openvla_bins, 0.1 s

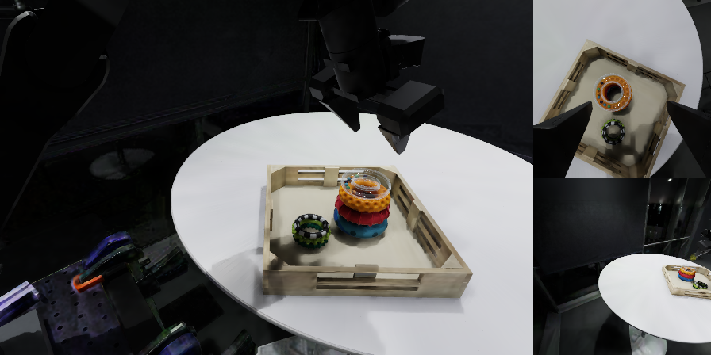R 158 -62 423, 42 66 62, 42 46 -78, 86. Camera 367, -1 -85 -52

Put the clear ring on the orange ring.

done
